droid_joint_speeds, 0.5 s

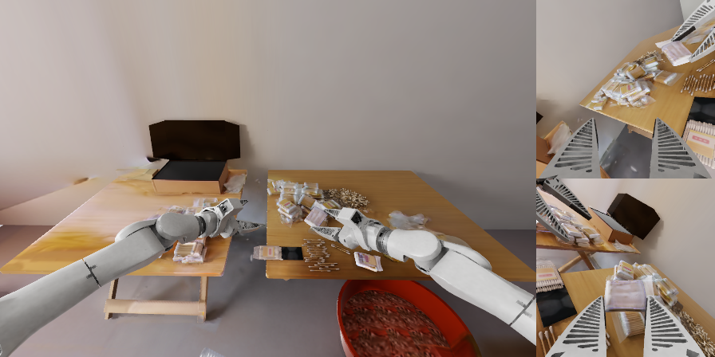R joints -47 -54 -21 -111 16 -17 15, 641 -160 119, 78 48 -40, 62 -61 49, 68. L joints 28 54 40 -107 -20 20 -13, 668 91 127, 73 -53 -43, -68 -54 -50, 95. Base. Camera 42 27 634, 87 1 -50, 0 -100 0

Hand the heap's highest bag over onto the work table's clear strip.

[-0.20, 0.13, 0.18, -0.23, 0.21, -0.42, -0.34, 0.60, 0.13, -0.08, -0.16, -0.14, -0.25, 0.36, 0.31, 0.20, 0.000, 0.000, 0.000]
